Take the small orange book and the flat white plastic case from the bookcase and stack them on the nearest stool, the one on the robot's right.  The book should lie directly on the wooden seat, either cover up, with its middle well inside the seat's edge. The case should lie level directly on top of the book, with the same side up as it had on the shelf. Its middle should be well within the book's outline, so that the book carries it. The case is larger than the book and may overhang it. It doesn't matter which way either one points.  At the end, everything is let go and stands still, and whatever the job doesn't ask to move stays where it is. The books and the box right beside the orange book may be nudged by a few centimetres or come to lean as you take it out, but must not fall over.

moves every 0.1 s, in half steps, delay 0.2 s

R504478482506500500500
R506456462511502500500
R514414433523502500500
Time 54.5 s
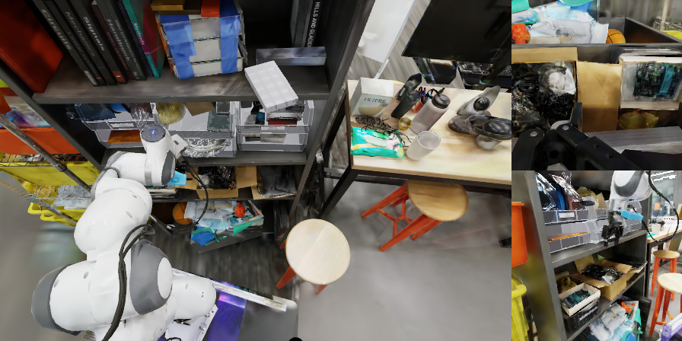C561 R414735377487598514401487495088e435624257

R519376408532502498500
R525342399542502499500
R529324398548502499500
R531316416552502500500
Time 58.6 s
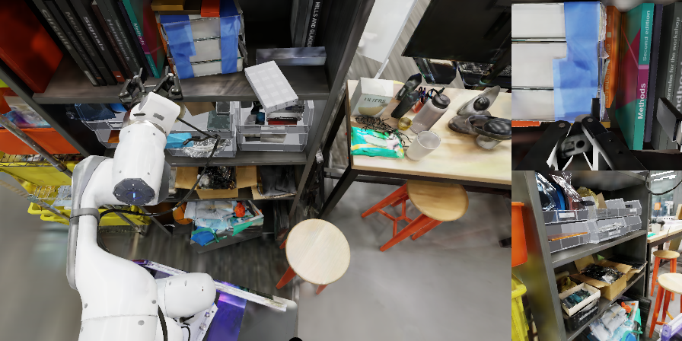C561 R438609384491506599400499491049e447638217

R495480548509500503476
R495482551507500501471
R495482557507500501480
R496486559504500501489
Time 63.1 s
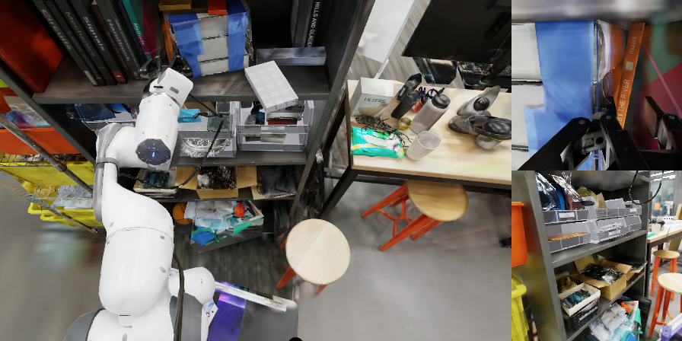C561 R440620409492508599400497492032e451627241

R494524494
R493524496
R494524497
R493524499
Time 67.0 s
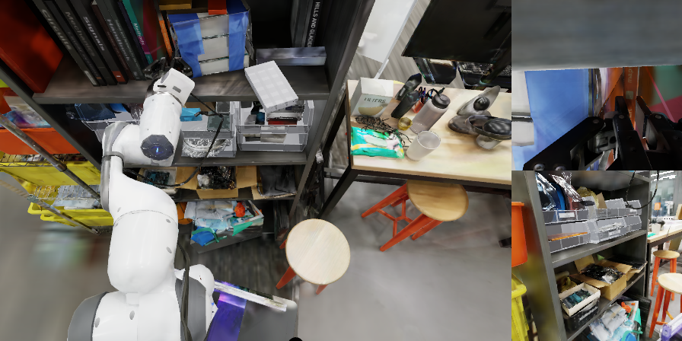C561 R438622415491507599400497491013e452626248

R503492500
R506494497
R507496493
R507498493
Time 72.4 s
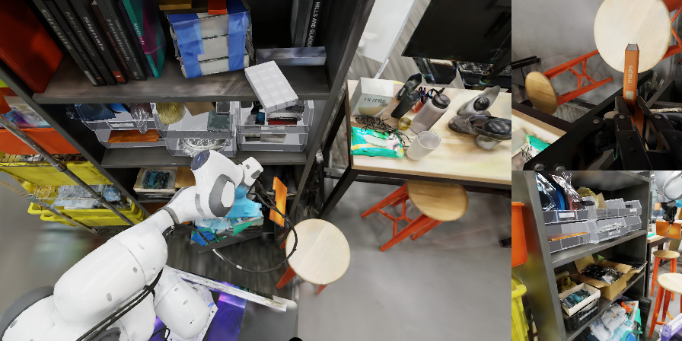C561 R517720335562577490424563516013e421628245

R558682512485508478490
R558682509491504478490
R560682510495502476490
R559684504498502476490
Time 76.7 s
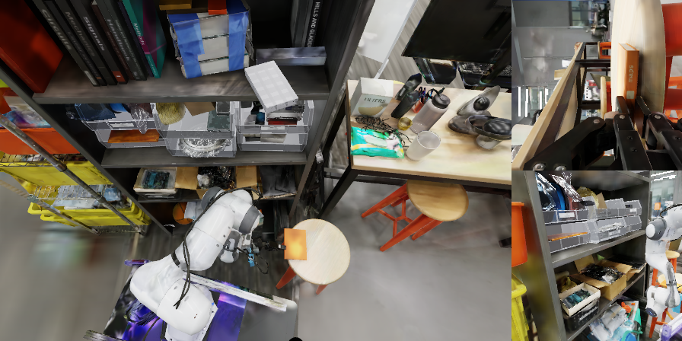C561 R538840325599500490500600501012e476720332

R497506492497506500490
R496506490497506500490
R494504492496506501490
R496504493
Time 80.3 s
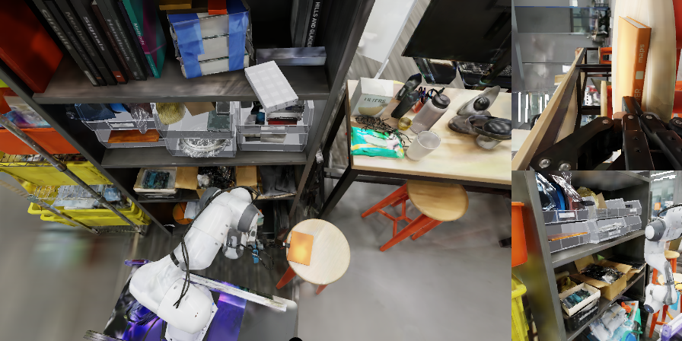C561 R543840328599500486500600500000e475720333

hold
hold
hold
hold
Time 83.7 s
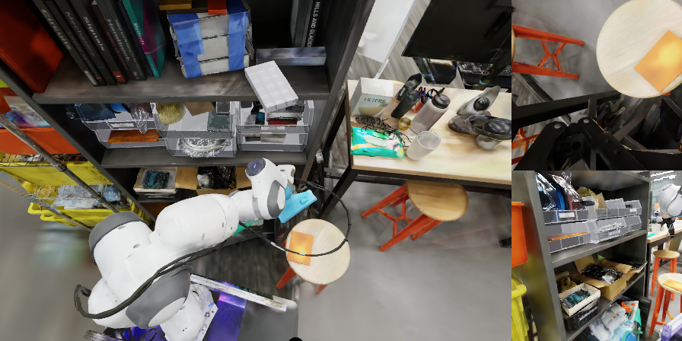C561 R546735342552585498423546456063e443624267

R462314530534452505517
R444314521540452499508
R431320511545452496500
R421332502548454493500
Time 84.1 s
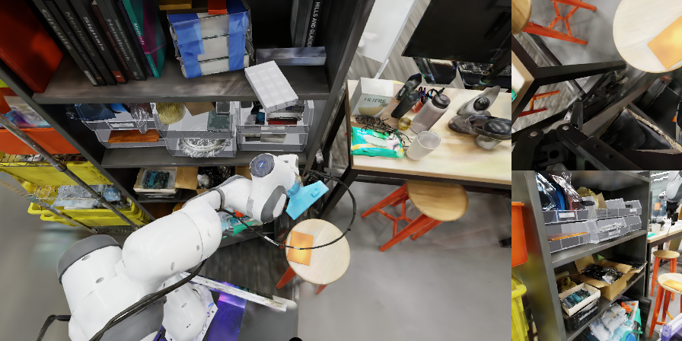C561 R544713345548586518431549447088e435625255

R418338496551456488500
R414346495553460485500
R412350496555462481500
R409354499558466478500
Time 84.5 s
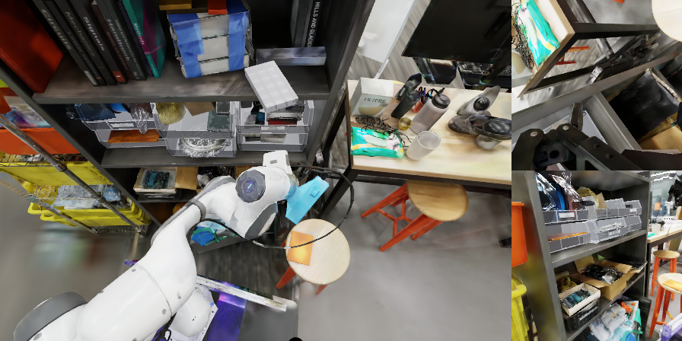C561 R534685345546574549448567447088e425633228

R408356500557468475500
R407354505557472472500
R405352509555474469500e498588410
R407350513555478466500e502568435
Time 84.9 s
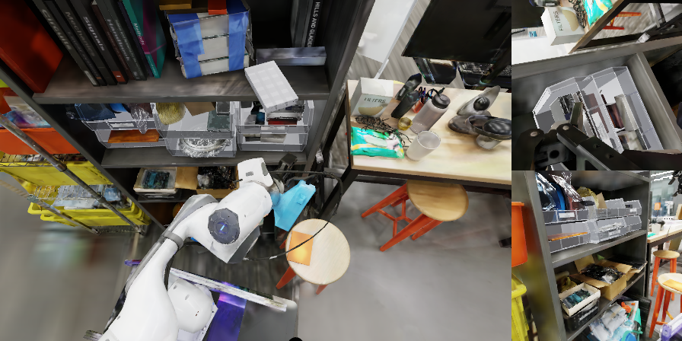C561 R521663344546551573466586461088e422646209

R407346519553482465500
R416356527549486467500
R427366533543488469500
R448392534533490477500
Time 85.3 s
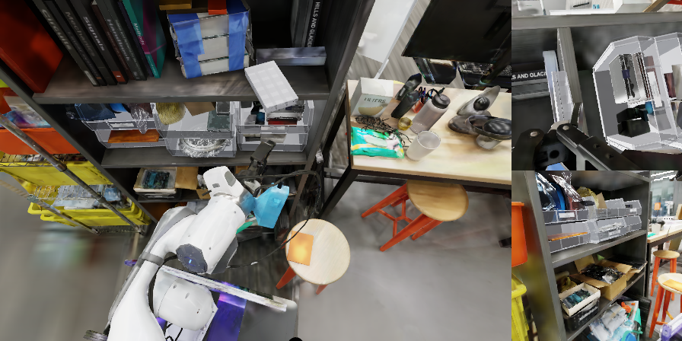C561 R506641346545520587488598484088e421655200

R465414533527492484500
R488442527517494494500
R502464524508496500500
R510478521
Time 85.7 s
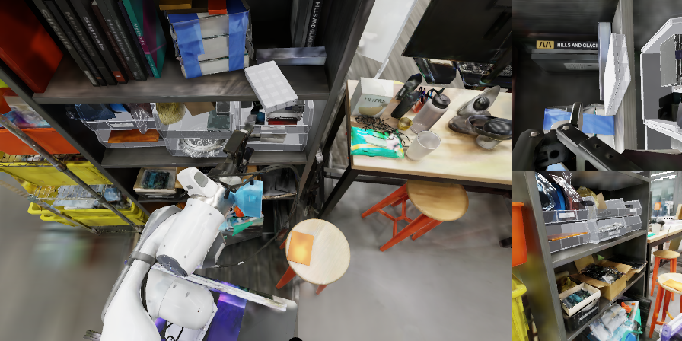C561 R497629348543502590500600497088e421656199

R513480518
R514480517
R514480517
R514480517
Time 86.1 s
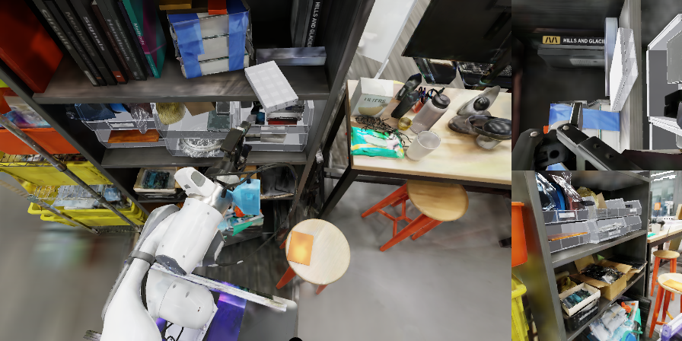C561 R496628349542500591501600499088e422655199

R513482512
R510488510
R506494503
R504500499
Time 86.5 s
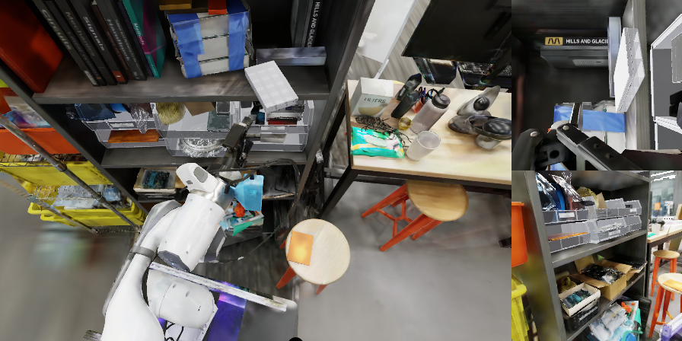C561 R497625351541500591500600500088e423653201

R500502494
R498502493
R498502493
R497502494
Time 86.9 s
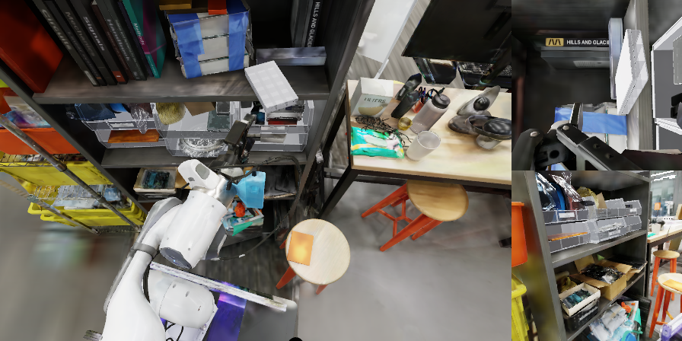C561 R498625352542500591500600500088e424652202

R497502494
R497502494
R496502496
R496504496
R496506499
R496506499
R497506500
R499504499
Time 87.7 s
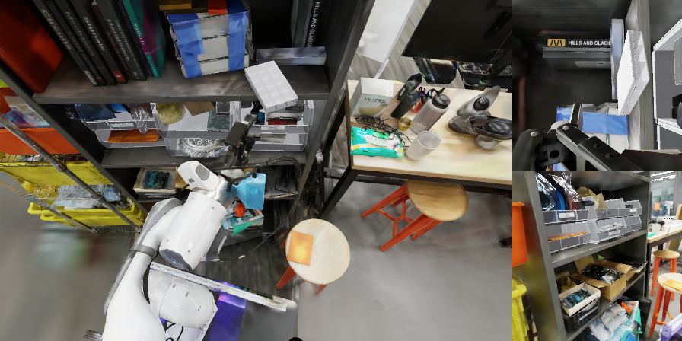C561 R498625351542500591500600501088e424652201

hold
hold
hold
hold
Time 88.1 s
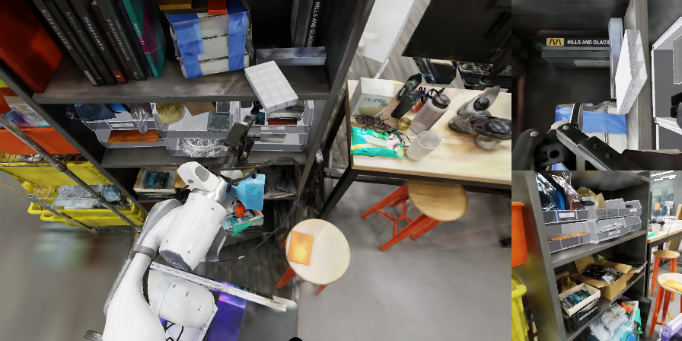C561 R498625351541500591500600500088e424652201

R510510518
R519520535
R529532556
R537538574
R541536584501502499493
R544530587501502499493
R545516583500502497492
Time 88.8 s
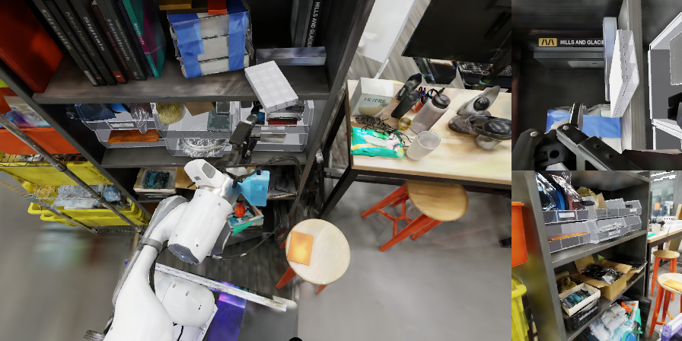C561 R501631357541500591499600500085e429646207

R545500577
R542488571501504499494
R538484567
R537484563503504500494
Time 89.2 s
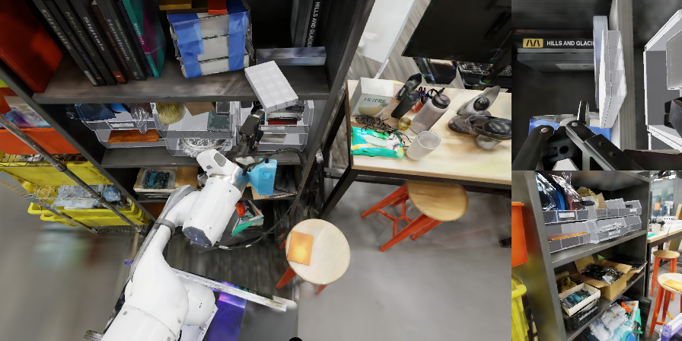C561 R505635366541501591499600499077e434638215

R534486560
R528486546504502501491
R520486534504502501492
R516486524504502501495
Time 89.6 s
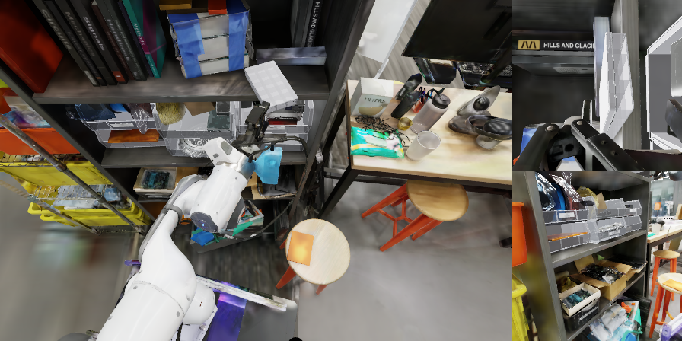C561 R508635373541501591500600498069e437633223

R513486515
R510486513
R509488511
R507490513
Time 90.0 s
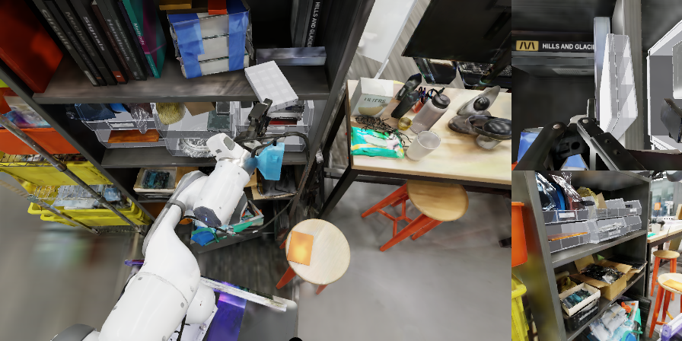C561 R509634375541501591501600499064e438632226

R506494511
R504498507
hold
R499500499501500501483
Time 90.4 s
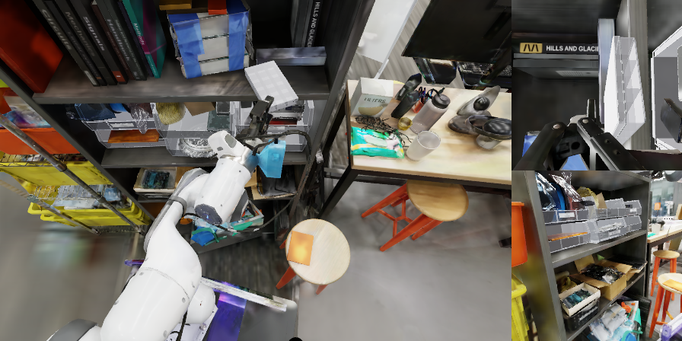C561 R510633376542500591500600500064e439631228

R497500497500500500483
R497500497500500500486
R497500497500500500495
R497500497
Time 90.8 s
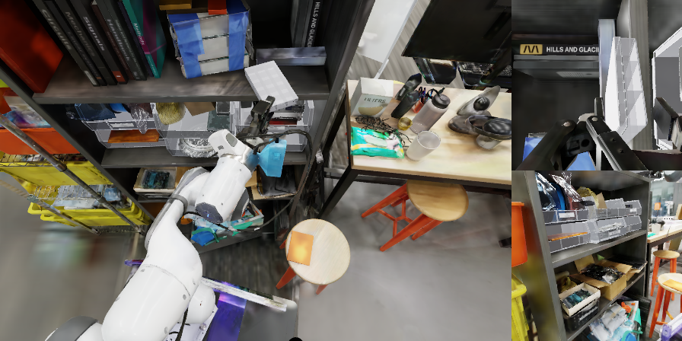C561 R511633377542500591500600500049e439631229

R497500497
R497500497
R497500497
R497500497
R497500497
R497500497
R497500497500500500460
R499502496500500500460
R500502497500500500460
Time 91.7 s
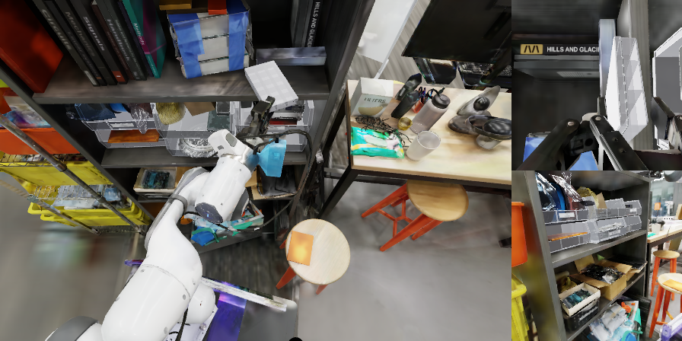C561 R510633377542499591500600501043e439631229

R500504497499500499466
R500504497499500499475
R500504497499500499474
R500504497499500499475
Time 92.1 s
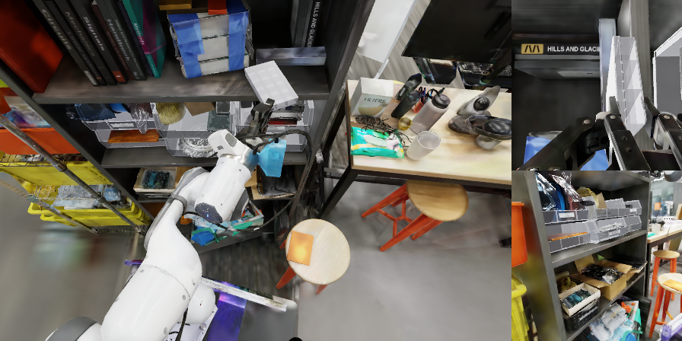C561 R510633376542499591500600501026e439631228

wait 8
R495488485
R490474471
R472462437
R457452406
R475422379500500506490
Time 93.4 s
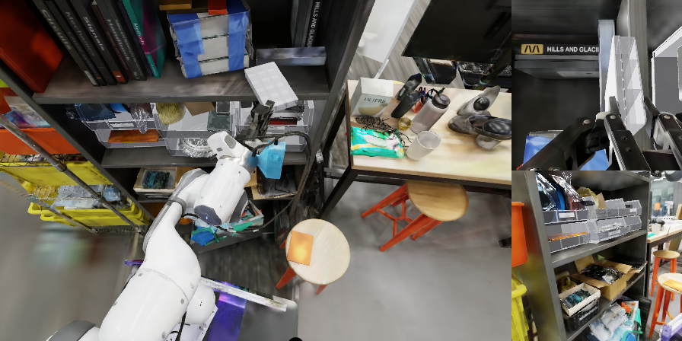C561 R510633374542500591500600500026e437632225

R499396360500502508490
R542376358497508511490
R578368364496514513490
R614374379489522514490
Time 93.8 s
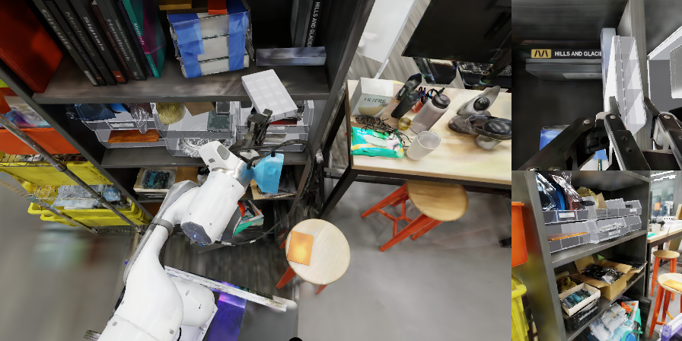C561 R509625357544505590497600495026e429642211

R637382395485530516490
R653400419479542516490
R663414440475550517490
R663436468475558517490
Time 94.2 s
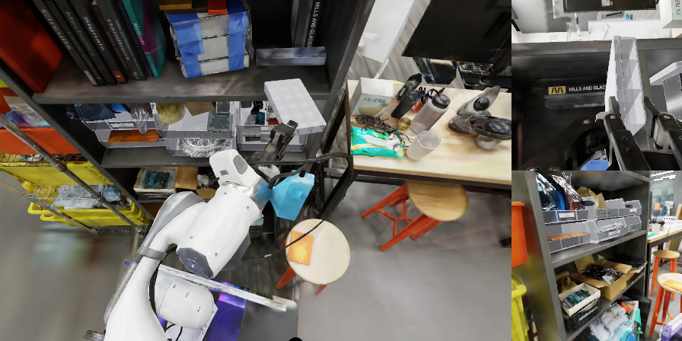C561 R522613339553514584490599489026e424648205

R661452491476562519490
R656474511479566516490
R653488520482568513490
R646508527486568509490
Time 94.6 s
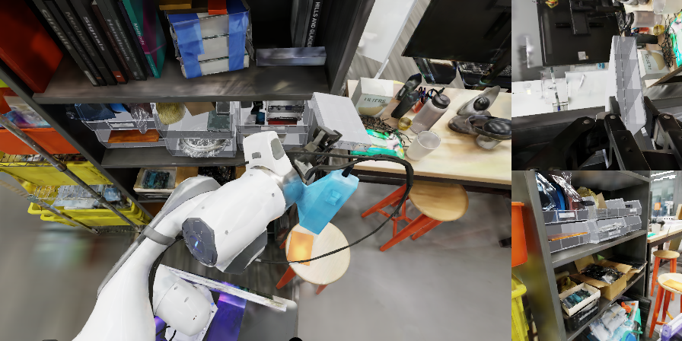C561 R543609329570530564478595479026e418639220

R639522528489568506490e544440670
R628550534493568502490
R618572539497568497490
R597600543501562490490
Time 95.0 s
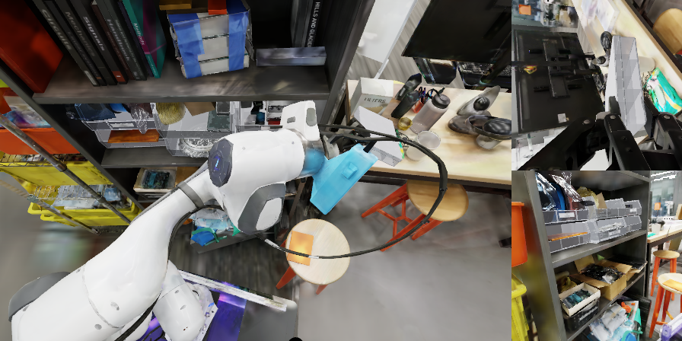C561 R564618330587541528465590476026e418628246

R579618545505556486490
R555630541508546483490
R533638535511540480490
R512642525514534477490
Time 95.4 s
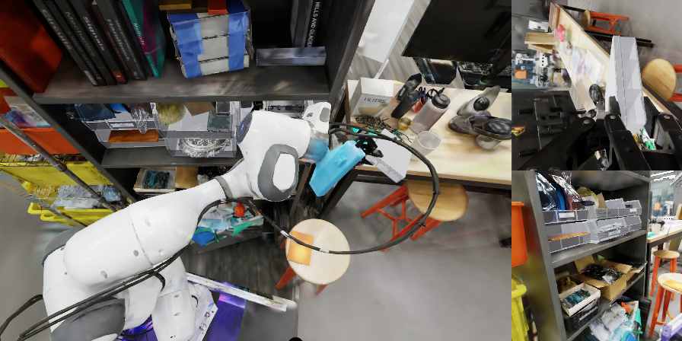C561 R575638334592539502462591481026e424625262

R498644523514528474490
R486644517515522473490
R481644517516518471490
R476642513516514471490
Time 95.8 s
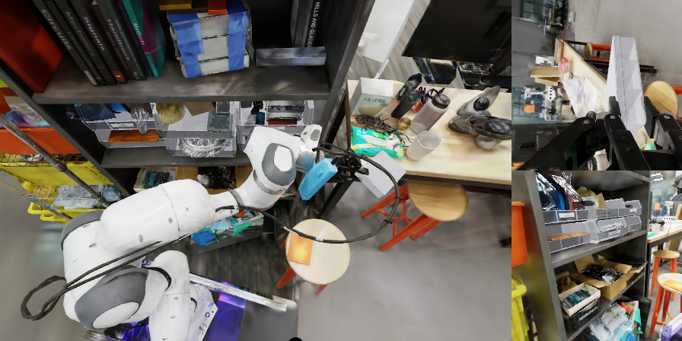C561 R576669336594530485468594488026e430625271

R472644512516512471490
R468644511516510474490
R465646511515508476490
R459646511515506478490
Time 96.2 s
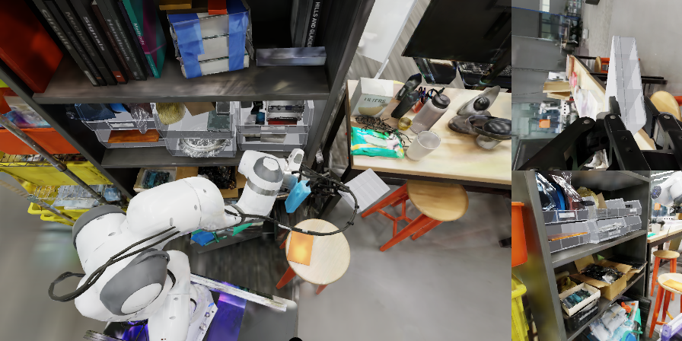C561 R571696335595520478477597492026e438625275

R454646511514504480490
R446648512514504483490
R444652512514502483490
R444654512512502484490
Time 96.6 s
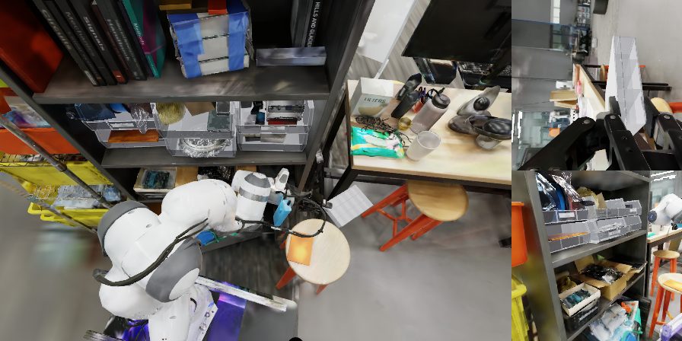C561 R563722331596515475483598495026e453628279

R442660511512500484490e643582579
R445664508511500486490e639600592
R449668504511500486490
R455670501510498484490
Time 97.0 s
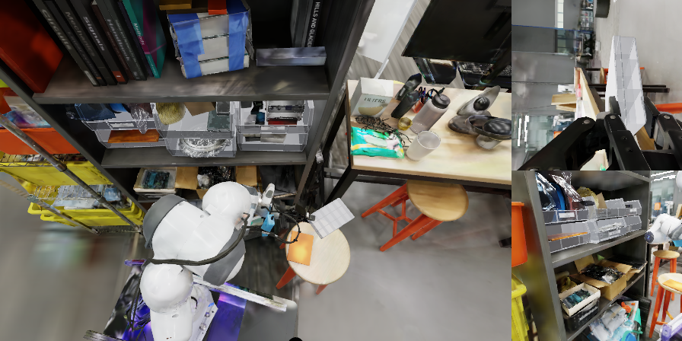C561 R552747329596512474487599497026e472637287

R460672501510498484490
R468678502508496483490
R470682502507496481490e566690622
R475684501505496480490e542702621
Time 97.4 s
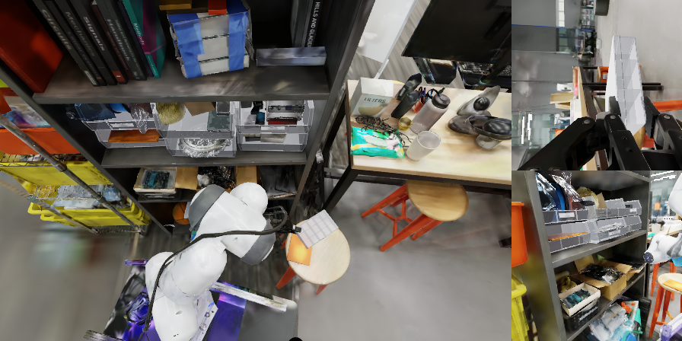C561 R545770325596511476489599498026e487652298

R476684502504496479490
R482670507504494479490
R489658509504496479490
R496624510505496480490
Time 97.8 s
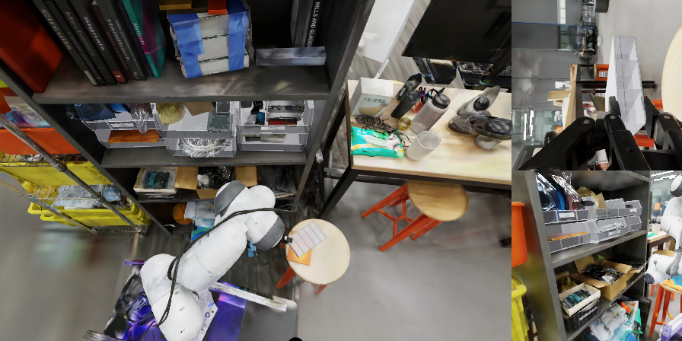C561 R538801322597508478491600498026e495680313

R502592510504498482490e475624546
R504550513505498483490e475578534
R507516515505498483490
R507496518505498486490
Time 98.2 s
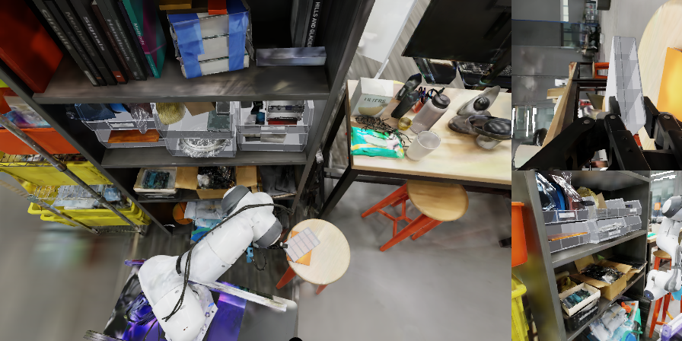C561 R537818321597506479493600498026e496698319

R506486514505498486490
R504484510504498487490
R502484507504498487490
R500488506504498490490
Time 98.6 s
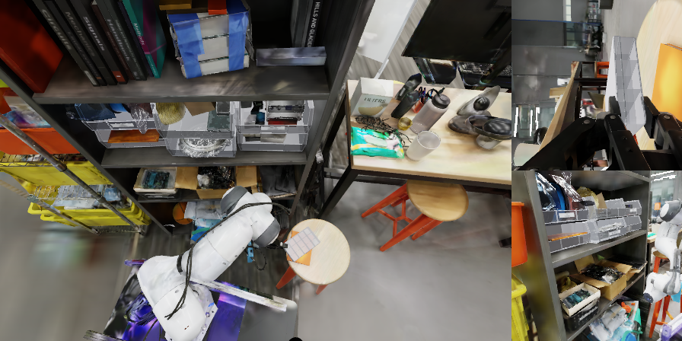C561 R538820322598504479496600498026e494702321

R497494503503500494490
hold
hold
hold
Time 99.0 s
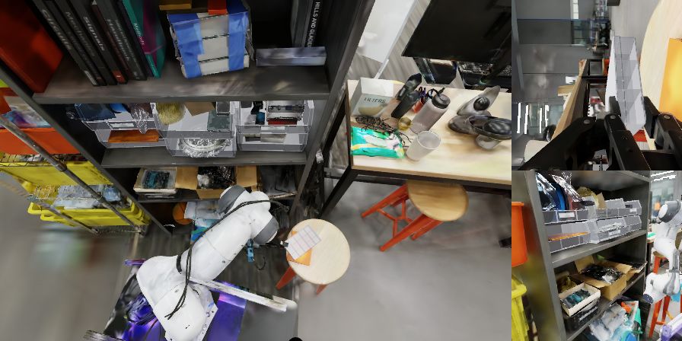C561 R538819324598500480500600500026e493702322

R501500496
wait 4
R501520499
R500542497
R500566497
R501586499
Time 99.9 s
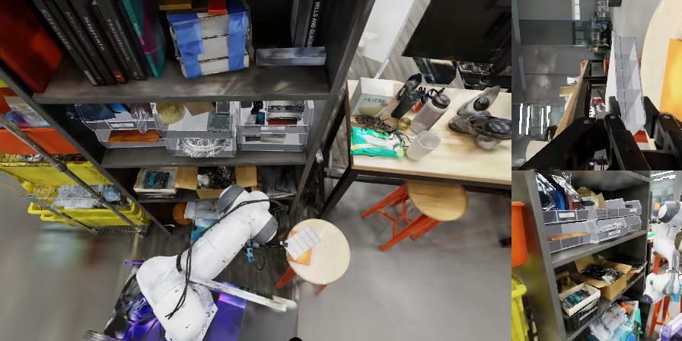C561 R538820323598500479500600500026e493705322

R503586503
R503580508e475572515
R504564513e471556516
R503552517
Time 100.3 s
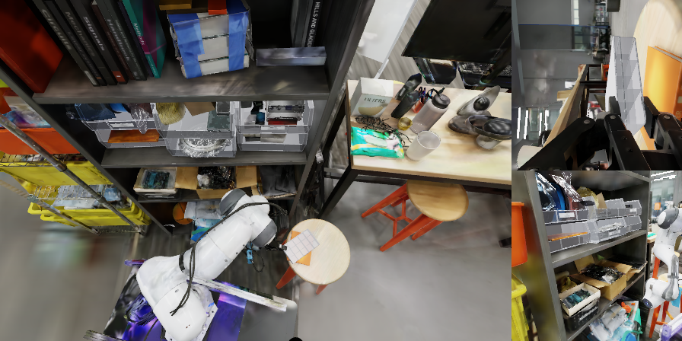C561 R537830321597500477500600499026e492713322

R503536517
R503524514
R504518510
R504514507
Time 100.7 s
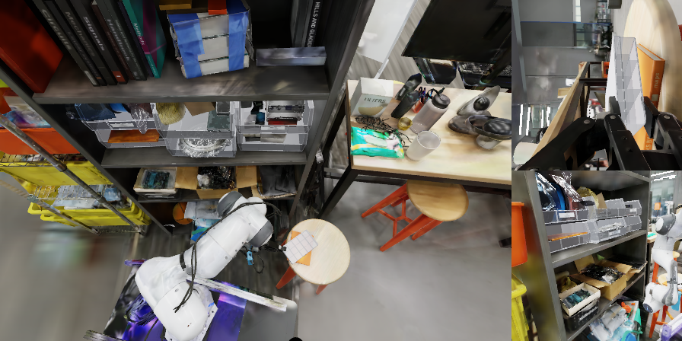C561 R537834322598498479501600500026e490718323

R503512506
R501510504
R499506504
hold
